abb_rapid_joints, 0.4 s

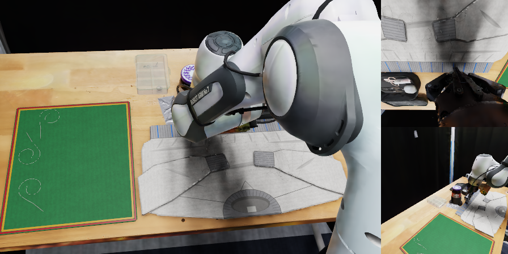R joints -4 28 11 -126 -17 165 17, 582 92 33, 16 2 -99, -7 100 1, 0. Camera -8 214 856, 57 -10 -81, -6 -100 8
MoveAbsJ [-4.1,28.0,11.4,-126.2,-17.3,164.5,16.6], vmax, fine, tool0;
g_MoveTo 0.5;

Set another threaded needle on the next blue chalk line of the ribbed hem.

MoveAbsJ [-1.8,29.4,9.0,-125.7,-18.9,166.1,18.7], vmax, fine, tool0;
g_MoveTo 0.3;
